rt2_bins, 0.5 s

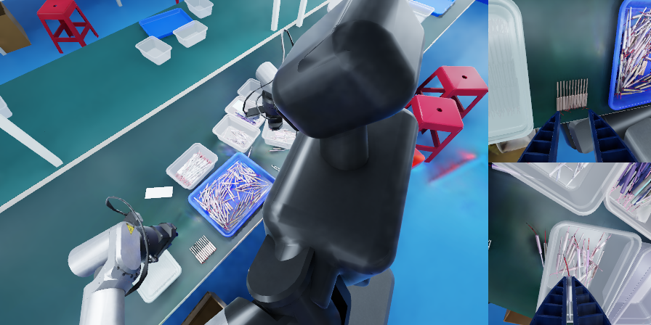R 223 -367 125, -2 -17 -99, 42 -90 14, 5. L 335 213 151, -6 -32 -94, -20 -92 33, 29. Camera 62 257 917, 22 -45 -86, -90 -44 0

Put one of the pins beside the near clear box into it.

0 131 98 94 131 130 123 255 128 128 128 128 128 128 180
